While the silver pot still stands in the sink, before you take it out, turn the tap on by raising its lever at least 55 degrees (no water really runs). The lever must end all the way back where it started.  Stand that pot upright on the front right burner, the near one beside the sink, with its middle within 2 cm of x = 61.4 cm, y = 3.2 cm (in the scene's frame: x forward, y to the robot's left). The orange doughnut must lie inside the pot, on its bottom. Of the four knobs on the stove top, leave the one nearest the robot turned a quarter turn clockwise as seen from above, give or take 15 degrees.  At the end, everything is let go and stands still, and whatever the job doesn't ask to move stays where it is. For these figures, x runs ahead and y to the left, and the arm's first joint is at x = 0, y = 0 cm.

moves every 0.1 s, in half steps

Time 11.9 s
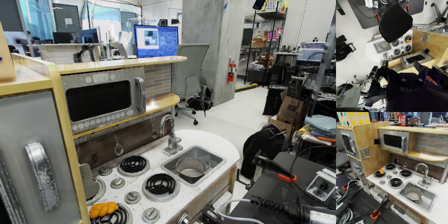C521 R544482375467594511419478447089e626412264

R498526522
R496552543502502498500
R493594579502502496491
R492628605503502494491
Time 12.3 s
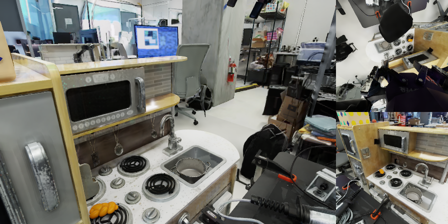C521 R544489380468594513417479448083e623411268

R487648624503502494487
R482656630501500494495
R478656633501500494490
R477648639503500494495
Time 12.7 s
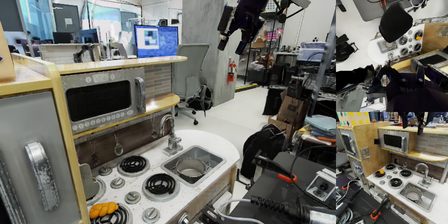C521 R544512395471595514416482449072e609409286

R477644645505502493489
R476644649505502493493
R476646651505500491489
R478648653507500491495
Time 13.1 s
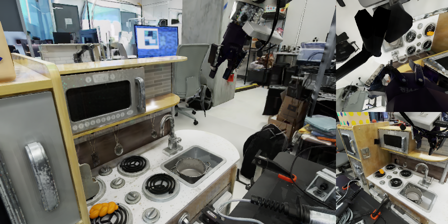C521 R542531410474595515414484451062e593413303

R478650655507500491490
R478652655507500493494
R472656651506498501490
R464656648509496507494
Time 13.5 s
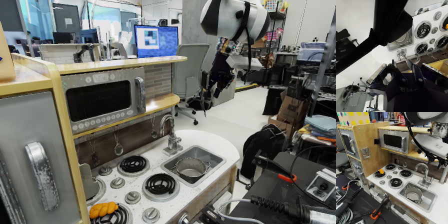C521 R541553428478596517413489451051e578427322

R449658641510492519493
R438660634513488529500
R417658620514480547500
R402654610518474563500
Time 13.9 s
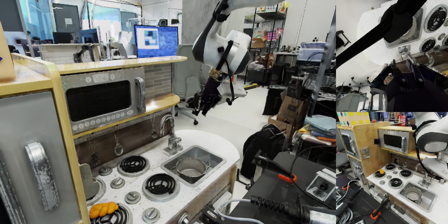C521 R532580443464592517420479444044e577450342

R399636598519472571500
R402620593521474572500
R421590582518480563500
R432566571517484553500
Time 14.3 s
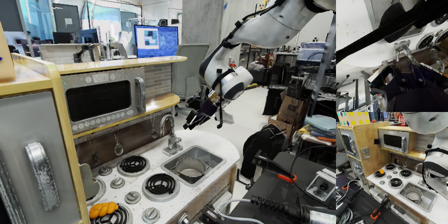C521 R520598450435575514438460432044e589475356

R447540559513490537500
R454520548513494527500
R463504538510498519500
R473492529507498513500
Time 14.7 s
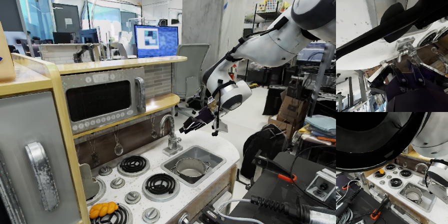C521 R516604454427567514445455429044e591488358

R482488524507498509500
R488488519505498508500
R490488517505500506500
R491492513505500506500
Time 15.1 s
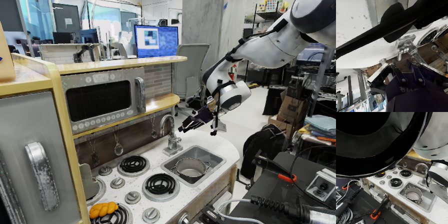C521 R515603455426565515446455428044e591490358

R493494511
R495498507
hold
hold
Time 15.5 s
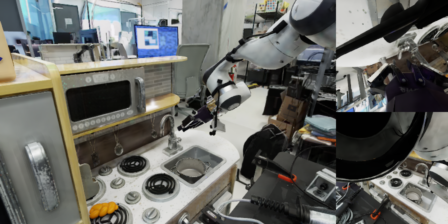C521 R514603457424564516447455428044e591491358

hold
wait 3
R484510501
R468522505
R455532510
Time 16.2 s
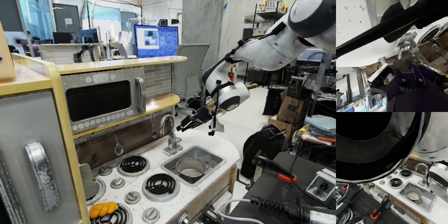C521 R512603457424563516448455427044e590493358

R447540513
R455542512
R467538511
R477534512
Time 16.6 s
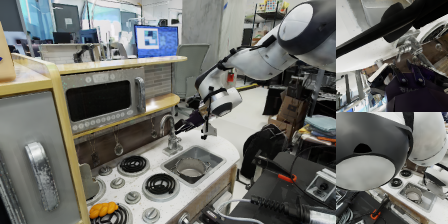C521 R504608457423562517448455427044e585501356

R483530512497500494500
R487526509497498494500
R489524507497498494500
R495520507497500494500
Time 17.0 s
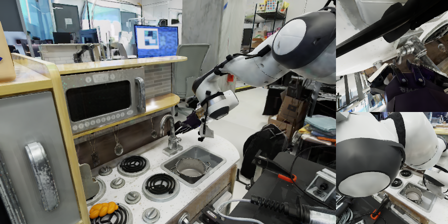C521 R501610458423561516449454427044e582507354

R501516506497500492500
R504512504497500492500
R506510501497498492500
R506508501497498492500
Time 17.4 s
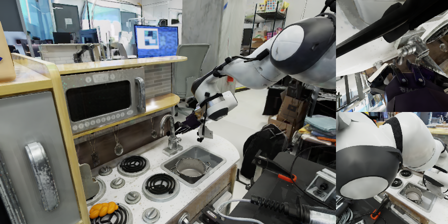C521 R500611459423561517448455428044e581509353

R508508499497498492500
R506508499497500494500
R502506498
R502504498
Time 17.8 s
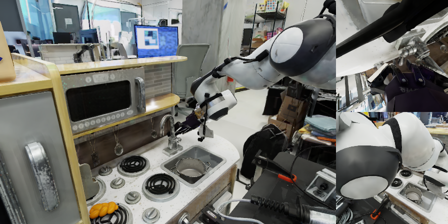C521 R501612459424564516447455428044e581510353

hold
hold
hold
hold
R500498502500500500460
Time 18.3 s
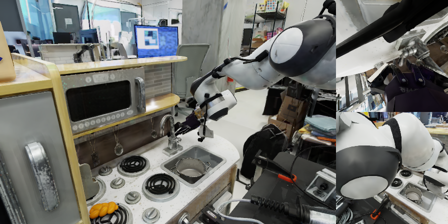C521 R501612458425564515447455428043e581510353

R500498502500500500460
R502492500506496499460
R504488498512490499468
R507476493520482496477
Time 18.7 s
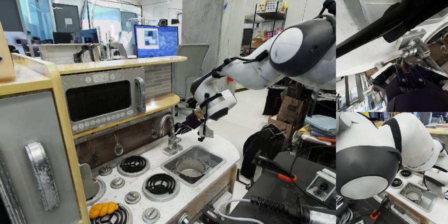C521 R501612459425564516448457427022e581509353

R509466489530476495478
R516456482535470493478
R524446476539468492478
R533444467539466492490
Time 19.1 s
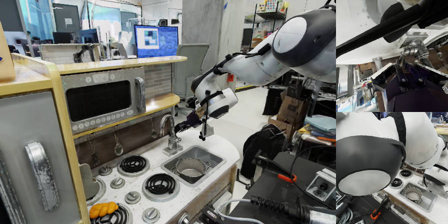C521 R502609458424563516457471415022e583505355

R542444460539464490490
R548450455539464490490
R552456453537466490490
R550466453535470491490
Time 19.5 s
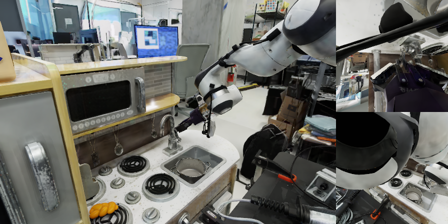C521 R505605456424563516469486406023e588497357

R548474455531472491490
R543480462525478492490
R537486466519484490490
R531488471513488493490
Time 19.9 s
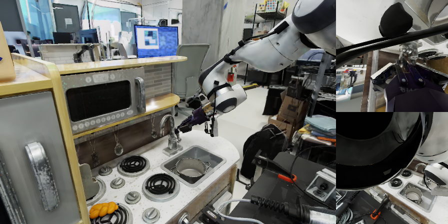C521 R507603453423562516478498402023e592492358

R528490473509492493490
R526490475507494493490
R524490478505494493490
R524492478505496493490
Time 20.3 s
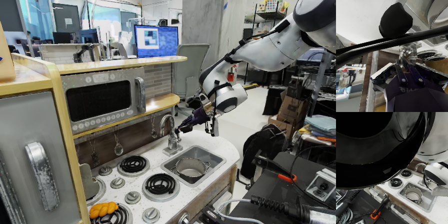C521 R508603453423562516480500402023e593491358

R522492478505496493490
R522492478505496493490
R522492478506496495490
R522492478504496496490
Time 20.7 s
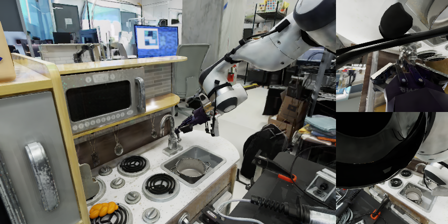C521 R508603453423562516480500402023e593491358

R513492487494504497490
R503494494482514500490
R492498505470524503490
R483502514462530504490
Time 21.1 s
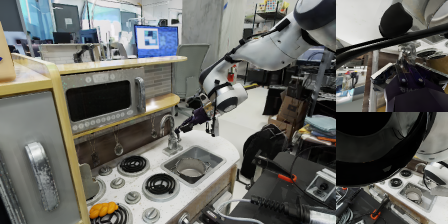C521 R508603453424563516474493404022e592490358

R474510521460532506490
R466518527461532508490
R463528530463532510490
R461536532465532509490
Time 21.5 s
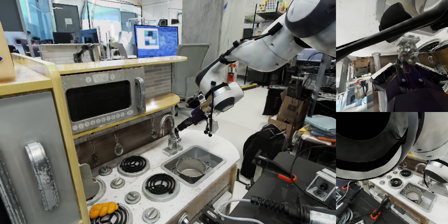C521 R507604454425565514463477410022e588492357

R463542530467532509490
R468546527471530509490
R474546521473526509490
R479544516477524508490
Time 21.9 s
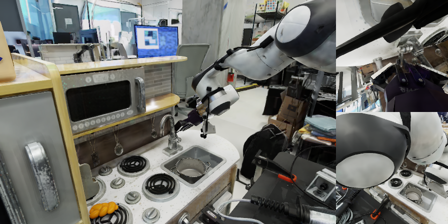C521 R503607457425565515452462421022e584501356

R483542512483518508490
R487540509490512505490
R490538505494506503490
R490538505
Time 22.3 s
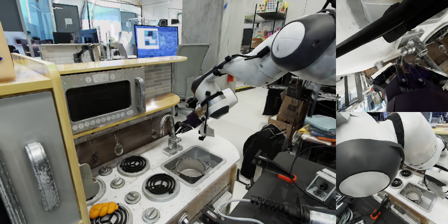C521 R502611459424564515448455427022e582508354

R492538503
R492538503
R494536503
R494536503
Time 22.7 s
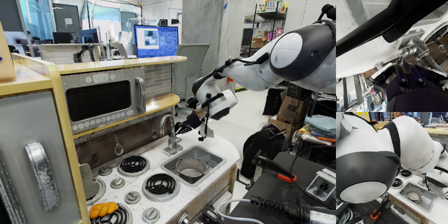C521 R502611459423563513449453428022e581512352

R494536503504504498490
R494536503506506495490
R494536503506506495490
R494536503506506495490
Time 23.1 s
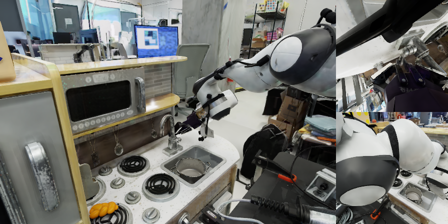C521 R502611459423562512450452427022e582514352

R494536503506506495490
R496536502506506495490
R496536502505508493490
R496536502505508493490
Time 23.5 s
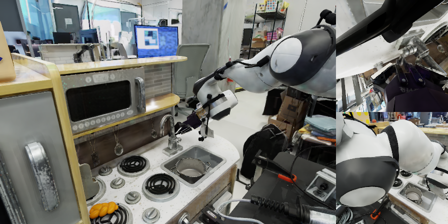C521 R502611459422562512451452427022e582514352

R496536502505508493490
R496532502505508493490
R498526502505508493490
R498520502505508493490
R500516502505508493490
R500512502505508493490
R500510500505508493490
R500510500506506495523
R500510500506506495523
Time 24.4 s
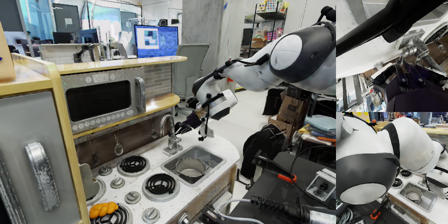C521 R502611459423563513450453427022e581513352

R500510500504506498523
R497508494502504500516
R491506489500500500507
R489504485
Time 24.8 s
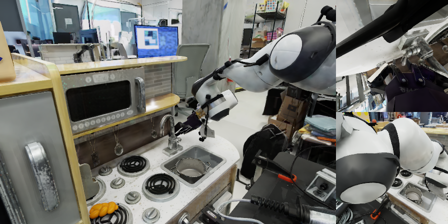C521 R503613460425564516447456428045e581512352

R489500489
R491496493
R496496496
hold
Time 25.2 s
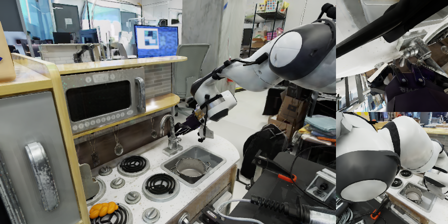C521 R502613459425564515447456428045e581512352

hold
hold
hold
hold
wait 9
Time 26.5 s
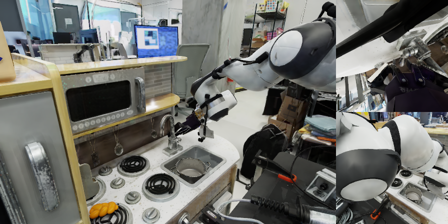C521 R502612459425564515447455428045e581510353

R518484496
R535466493
R565440486500500500495
R584414478498500502495
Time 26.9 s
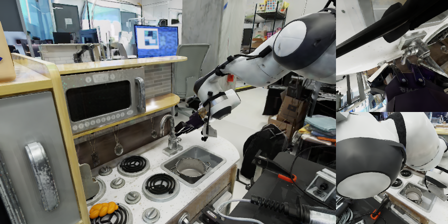C521 R507610460425564517446457428042e585504355

R588402470498498502493
R589402462
R568420455
R546438454496496498500
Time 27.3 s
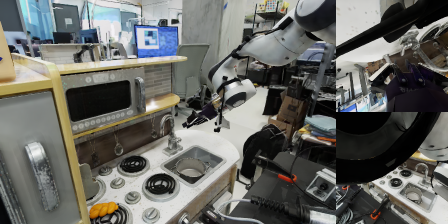C521 R520600460424563518447456428037e594489359

R524456456
R509468463
R499478472
R494482480
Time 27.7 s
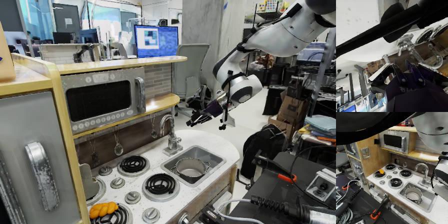C521 R524595456425564516447455428037e598480359

R493484489
R491486493
R492486497
R492486497
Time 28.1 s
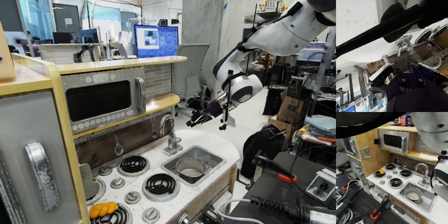C521 R524595455425564515447455428037e598479358

R492486499
R496490498
R498494498
hold
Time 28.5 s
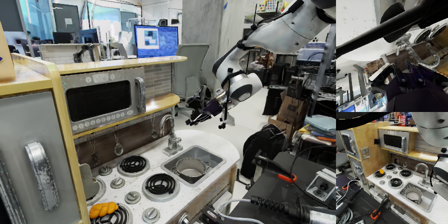C521 R523593454424564516447455428037e598478358

hold
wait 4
R500502500e498502500
R500506496500498496500e498502500
R499512488497494492500e498502500
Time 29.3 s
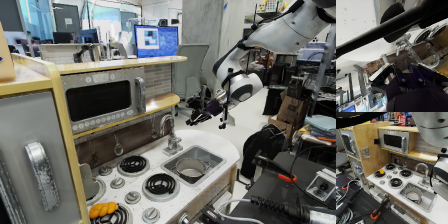C521 R523594454425564516447455428037e598478358

R500520478497490488500e496504500
R501530468494484482500e496504500
R502536462492482477500e494504501
R504542457491480473500e494504501
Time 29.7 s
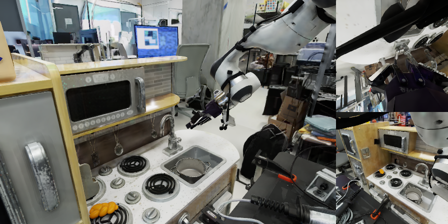C521 R523596451427568510450458425037e598478358

R506546453491478471500e492506501
R507550451493478467500e490506501
R511552451495476464500e490506499
R511554451496476462500e488508499
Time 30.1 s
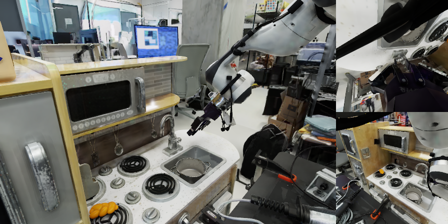C521 R524602443437577500454462420037e598478358

R514552453498476460500e488508499
R514552457500478460500e488510499
R516550460502478462500e488510499
R517548464504478461500e488510499
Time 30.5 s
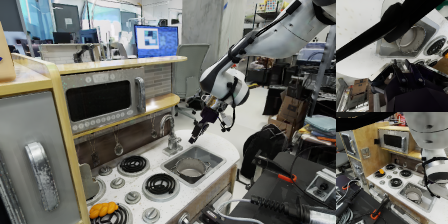C521 R526608435454589492460472413037e597478358

R517546470507480463500e488512499
R516544474509482465500e488512501
R514542479511484469500e488512501
R512538483511484471500e490514501
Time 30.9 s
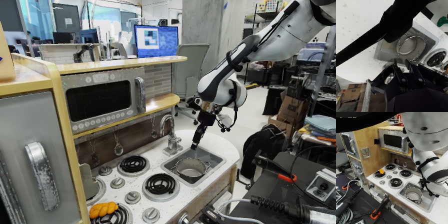C521 R528612431469595492467481408037e596478358

R511536485512486475500e490514501
R509532491512488477500e490514501
R508528495510492481500e492514501
R506526497508494483500e492514501
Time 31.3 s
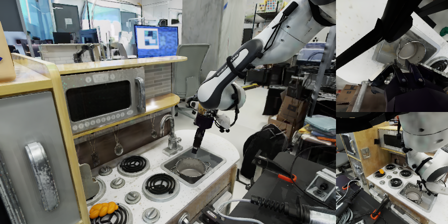C521 R529615428478597494472488405037e595478358

R506522501507498487500e492514501
R504520504505500491500e494514501
R505518506503502494500
R505518508503502494500
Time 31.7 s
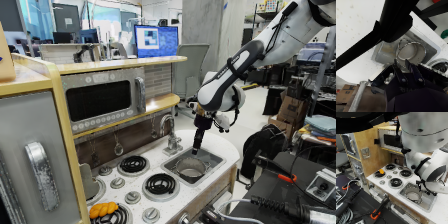C521 R529615427481598495474490404037e595478358

R505516508503502494500
R505516508503502494500
R505516508504504496500
R503514508
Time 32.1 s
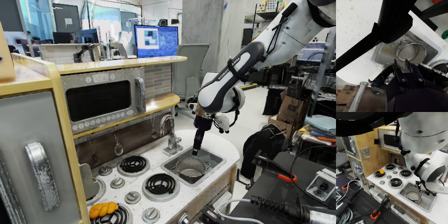C521 R529616427482598496473491404037e595478358

R503510510
R503506510
R501502510
R501500508
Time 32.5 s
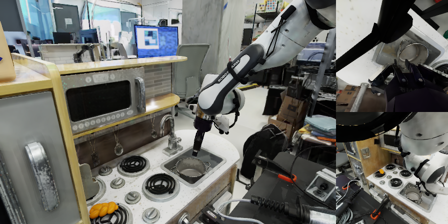C521 R529617428483599497473492404037e595479358

hold
hold
hold
hold
R498518496
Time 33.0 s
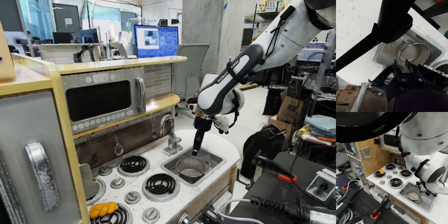C521 R529618429483599497473493404037e594480358

R495536494
R491556495498500500495
R489568495500500500495
R488564499500500502495
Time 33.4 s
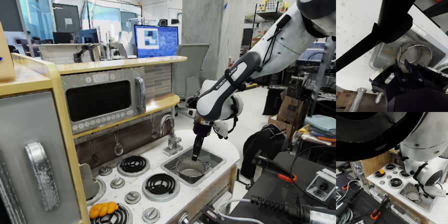C521 R529624427484599496472492404031e593484358

R488556503
R491540507
R493528509
R495516511
